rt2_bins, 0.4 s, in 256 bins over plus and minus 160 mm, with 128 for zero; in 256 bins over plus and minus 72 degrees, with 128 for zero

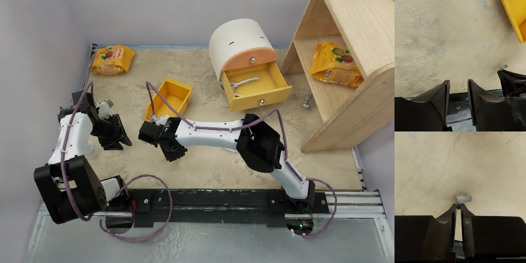R 169 123 29, 32 9 -94, 44 -89 7, 8. L 189 304 90, 26 -26 -93, 31 -89 34, 33. Camera -168 31 879, 46 1 -89, 1 -100 -1

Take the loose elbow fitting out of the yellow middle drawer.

0 128 128 128 128 128 128 255 128 128 128 128 128 128 161
